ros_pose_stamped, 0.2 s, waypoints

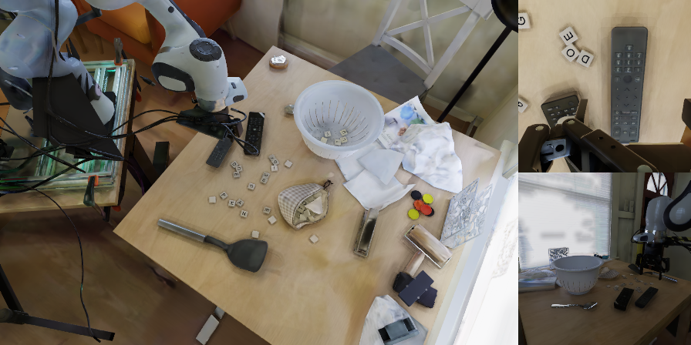R 426 -156 108, -1 -1 -100, -89 46 0, 88. Camera 507 -764 1034, 3 45 -89, 100 -7 -1
pose: {position: {x: 0.4260, y: -0.1558, z: 0.1080}, orientation: {x: 0.520, y: -0.854, z: 0.003, w: 0.005}}
gripper: {position: 0.0877}

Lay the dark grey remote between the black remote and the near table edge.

pose: {position: {x: 0.4237, y: -0.1539, z: 0.1122}, orientation: {x: 0.518, y: -0.855, z: -0.001, w: 0.003}}
gripper: {position: 0.0882}
